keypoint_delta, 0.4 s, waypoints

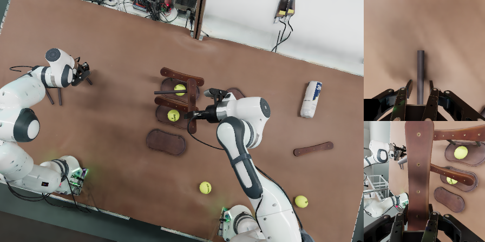R 42 1031 77, -69 72 -3, 72 69 3, 40. L -591 1423 365, 0 100 -1, -78 0 -63, 36. Camera 1436, 1 100 6, 100 -1 0

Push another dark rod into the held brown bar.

R500499500529529501472473499 L500497500505500502498500496
